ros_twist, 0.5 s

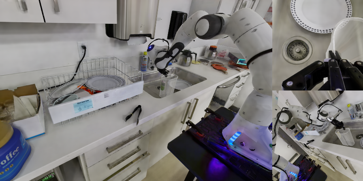R 683 -229 47, -7 -64 -77, -100 1 9, 4. Camera -29 684 532, 67 -54 -51, -59 -80 7

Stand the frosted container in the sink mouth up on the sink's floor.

twist: {linear: {x: 0.003, y: -0.001, z: -0.002}, angular: {x: 0.00, y: 0.00, z: 0.00}}
gripper: {position: 0.036}
